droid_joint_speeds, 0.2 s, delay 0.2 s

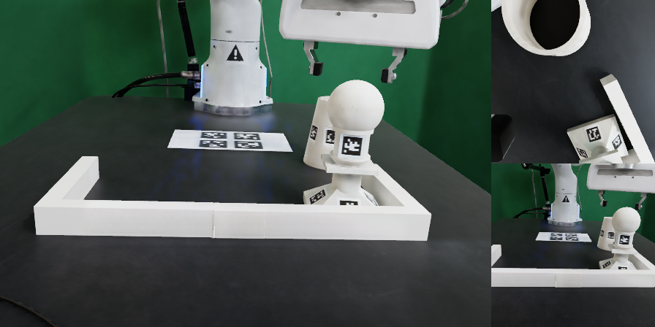R joints 41 11 -25 -140 9 148 82, 468 126 151, -2 0 -100, 49 87 -1, 79. Camera 1092 -71 212, -95 9 -30, 8 100 5

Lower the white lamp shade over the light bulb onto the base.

[0.05, -0.10, 0.01, -0.19, -0.13, 0.11, 0.16, 0.01]
